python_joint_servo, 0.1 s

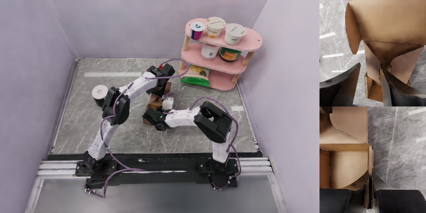R joints 58 110 60 -21 48 63, 283 -41 36, 76 -19 -63, -24 -97 0, 6. L joints -42 134 121 -61 -22 -21, 403 19 91, 43 11 -90, -24 -94 -23, 44. Camera -187 17 949, 51 -3 -86, -2 -100 3
right.servo_j([1.017, 1.914, 1.052, -0.362, 0.842, 1.107])
right.gripper.move(0.006)
left.servo_j([-0.731, 2.347, 2.118, -1.072, -0.379, -0.373])
left.gripper.move(0.044)

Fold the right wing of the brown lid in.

right.gripper.move(0.000)
left.servo_j([-0.720, 2.322, 2.114, -1.097, -0.367, -0.363])
left.gripper.move(0.029)
